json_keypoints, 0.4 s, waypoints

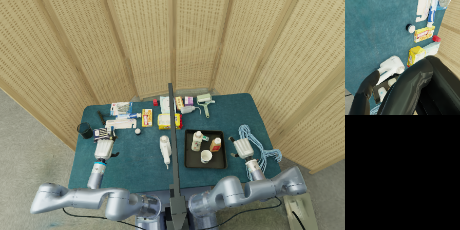R 316 -358 207, 37 51 -78, 88 7 46, 78, tips -14 80 144, -17 147 150, -25 78 87, -35 84 69, -49 88 54. L 337 318 283, 51 -33 -79, 85 2 53, 77, tips -13 70 148, -6 133 160, 12 71 98, 28 78 86, 43 81 74. Camera -142 5 1336, 53 -1 -85, -6 -100 -2
{"right": {"points": [271.2, -419.2, 300.6, 272.3, -361.3, 184.7, 358.7, -354.7, 230.1], "thumb": [-14.2, 80.2, 143.5], "index": [-16.7, 147.2, 150.4], "middle": [-25.2, 78.4, 86.7], "ring": [-35.3, 84.0, 68.8], "little": [-48.7, 87.8, 54.2]}, "left": {"points": [276.5, 357.7, 377.9, 378.4, 318.4, 308.5, 296.5, 316.9, 256.7], "thumb": [-13.2, 69.6, 147.9], "index": [-6.0, 133.3, 160.0], "middle": [12.4, 70.8, 98.5], "ring": [28.3, 77.8, 85.8], "little": [42.7, 81.2, 73.9]}}

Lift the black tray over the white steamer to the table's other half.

{"right": {"points": [272.5, -396.4, 291.2, 278.2, -371.5, 167.6, 340.7, -339.2, 201.8], "thumb": [-13.3, 86.4, 138.1], "index": [-19.1, 139.2, 150.3]}, "left": {"points": [347.8, 219.2, 380.7, 427.2, 176.1, 292.6, 361.0, 197.4, 257.1], "thumb": [-12.8, 75.7, 142.7], "index": [-4.1, 125.6, 160.2]}}
